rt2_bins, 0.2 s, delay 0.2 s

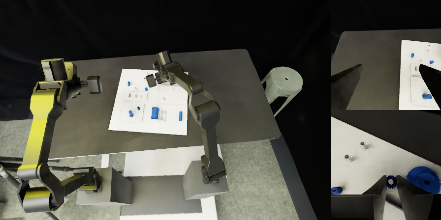R 512 -75 53, 56 19 -81, 33 -95 1, 12. L 352 246 265, 75 -1 -66, -2 -100 -1, 86. Camera -115 -49 865, 47 -3 -88, -8 -100 0

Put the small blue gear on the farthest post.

0 133 135 128 128 127 130 255 128 128 128 128 128 128 0
